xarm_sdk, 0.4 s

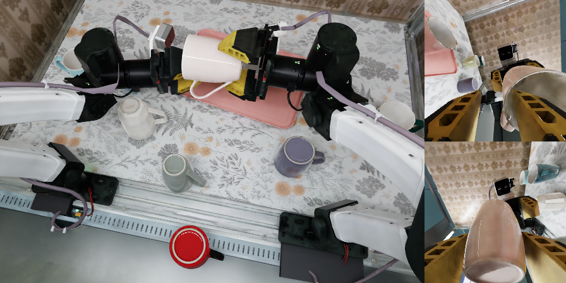R 223 -20 287, 0 100 -1, -3 -1 -100, 74. L 232 33 239, 25 -97 1, -21 -5 98, 45. Camera -119 -67 701, 40 8 -91, 20 -98 0
right.set_servo_cartesian([223.1, -19.6, 287.0, -90.6, 1.6, -0.3])
right.set_gripper_position(673)
left.set_servo_cartesian([231.7, 32.9, 238.9, 89.7, -12.3, 14.6])
left.set_gripper_position(413)

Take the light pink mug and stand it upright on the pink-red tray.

right.set_servo_cartesian([223.1, -19.6, 287.0, -90.6, 1.7, -0.3])
right.set_gripper_position(305)
left.set_servo_cartesian([237.0, 30.7, 252.9, 88.3, -13.6, 15.5])
left.set_gripper_position(417)
